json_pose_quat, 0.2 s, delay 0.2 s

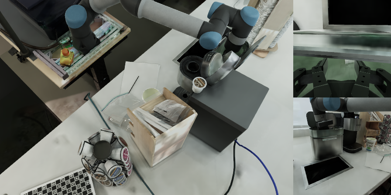R 762 293 122, 1 -19 -98, 2 98 -19, 51. Camera 935 -486 1105, -30 35 -89, 75 66 1
{"arm": {"position": [0.762, 0.293, 0.122], "rotation": [0.005, 0.008, 0.996, -0.094], "gripper": 0.051}}

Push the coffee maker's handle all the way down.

{"arm": {"position": [0.773, 0.255, 0.269], "rotation": [0.102, -0.004, 0.992, -0.073]}}
